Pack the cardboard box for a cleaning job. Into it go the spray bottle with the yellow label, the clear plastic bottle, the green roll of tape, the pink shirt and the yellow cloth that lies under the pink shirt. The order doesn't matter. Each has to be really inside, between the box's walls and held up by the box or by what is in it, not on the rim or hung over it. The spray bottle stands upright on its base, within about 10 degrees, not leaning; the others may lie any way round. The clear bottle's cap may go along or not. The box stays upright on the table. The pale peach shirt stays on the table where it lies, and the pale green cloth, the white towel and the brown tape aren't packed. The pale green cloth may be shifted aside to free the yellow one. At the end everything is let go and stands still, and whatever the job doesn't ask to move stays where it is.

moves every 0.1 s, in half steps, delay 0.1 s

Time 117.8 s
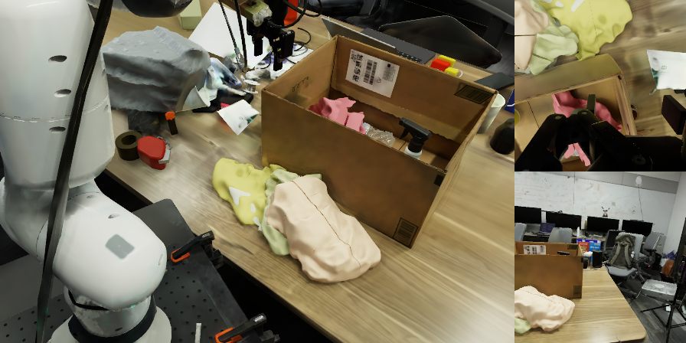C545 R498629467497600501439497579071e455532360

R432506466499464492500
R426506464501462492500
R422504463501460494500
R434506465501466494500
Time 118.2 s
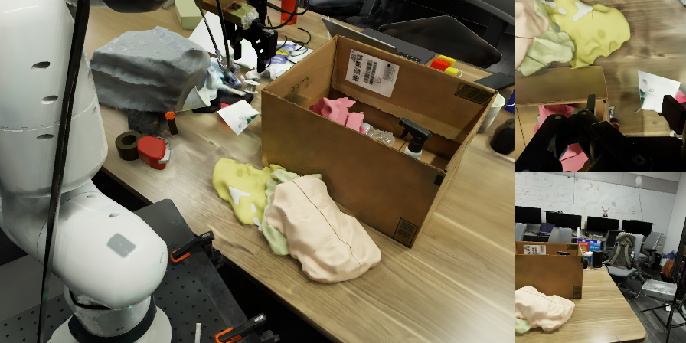C545 R487629464497600500425498566071e450530356

R426510464501464494500
R420514465501460496500
R433516469501466496500
R433532469501470496500
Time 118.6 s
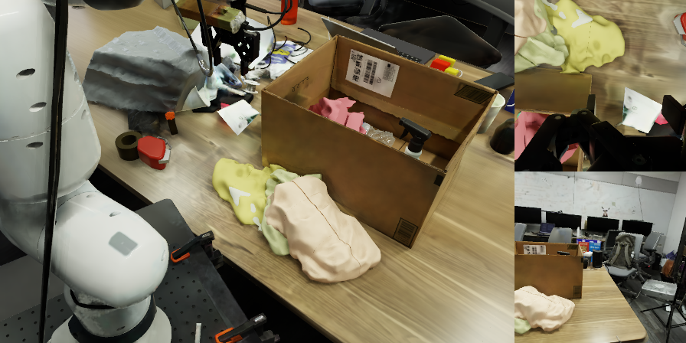C545 R476630461499600499414499551071e446528352

R437548471502472498500
R441554472502476498500
R454570476502484498500
R469582480504492497500
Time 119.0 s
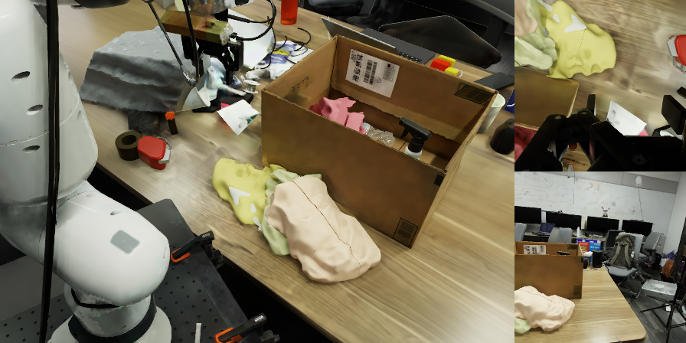C545 R467636459499600499408499539071e444528350

R478594485
R486578490
R491584493
R494588499
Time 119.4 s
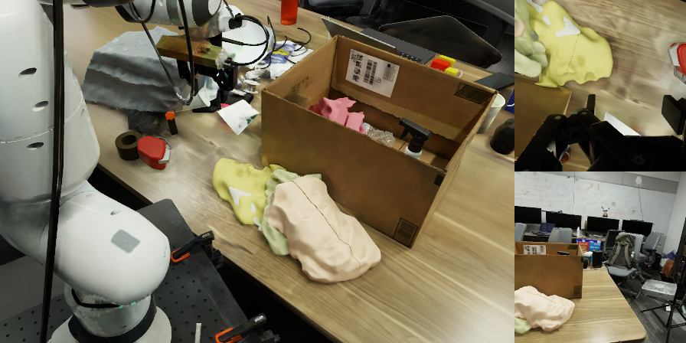C545 R464648457498600500407498537071e445528353

R496598499
R498584498
R498580500
R500570500
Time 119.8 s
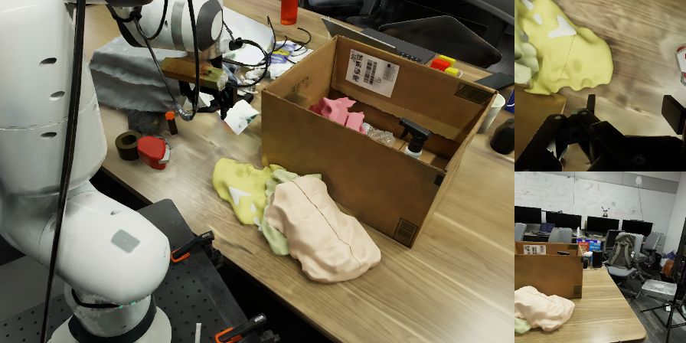C545 R464659456497600500407498536071e448530358

R502564500499502494500
R504558499499502494500
R504552499499502494500
R502540500501502494500
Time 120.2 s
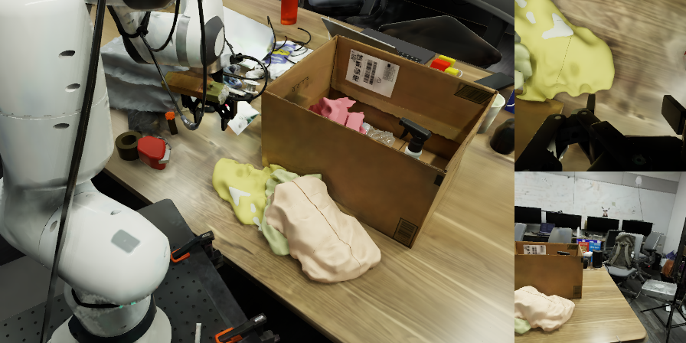C545 R464668457497600500407498535071e450533363

R502534500501502494500
R500528498501502494500
R500528498499502494500
R499528496499502494500
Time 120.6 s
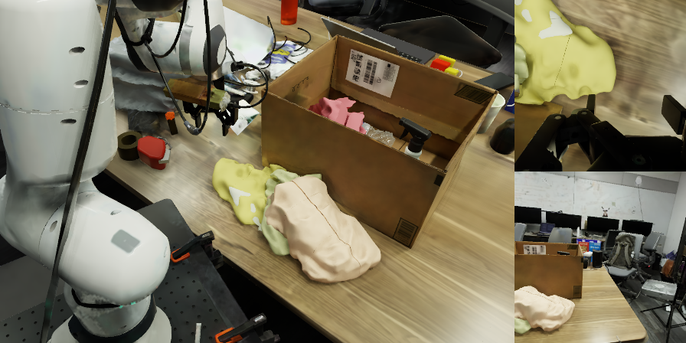C545 R464672457497600500407498536071e452534365

R500530498501502494500
R500528498501502494500
R500522498501500494500
R499516496499500494500
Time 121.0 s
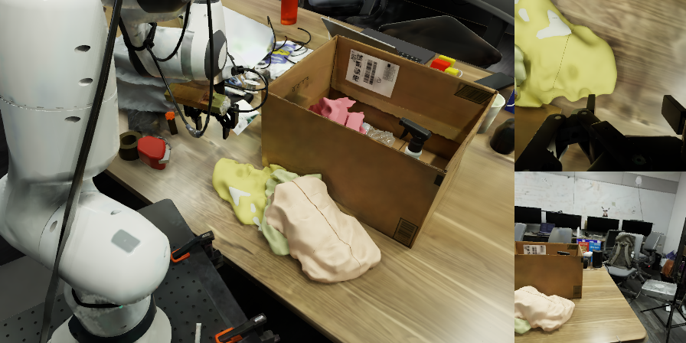C545 R464675457497600500407498536071e453535367

R499510496499500494500
R499508496501502494500
R499508496501502494500
R497508496
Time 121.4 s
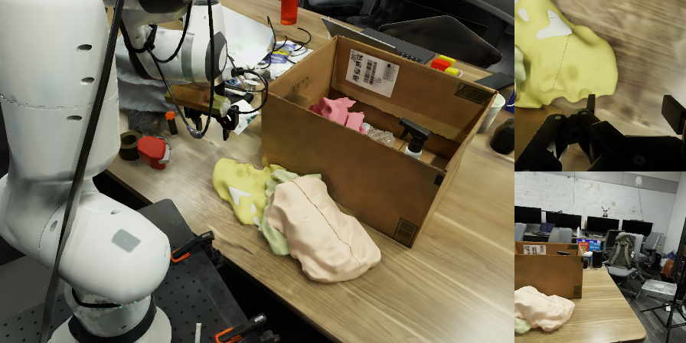C545 R464675457498600500407498536071e453535367

R497506496
R500504498
hold
hold
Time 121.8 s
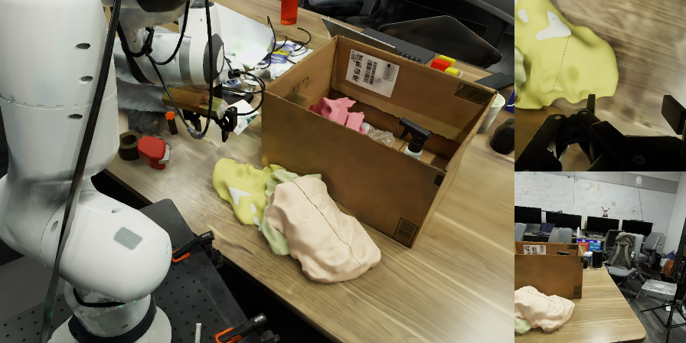C545 R463676456500600500407500536071e452535368

hold
hold
hold
hold
R500528500500498500484
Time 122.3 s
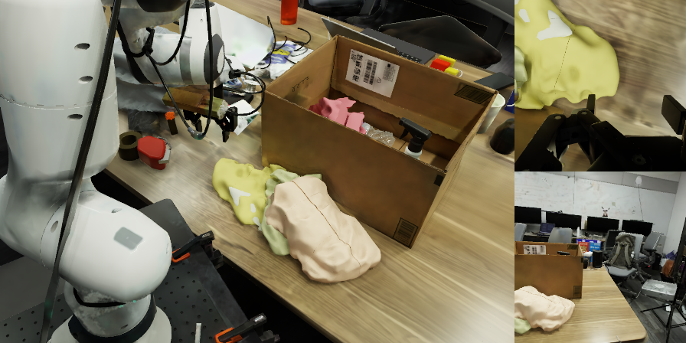C545 R464676456500600500407500537071e452536368

R498558500498498500484
R498586500498500500488
R498604502
R499594504
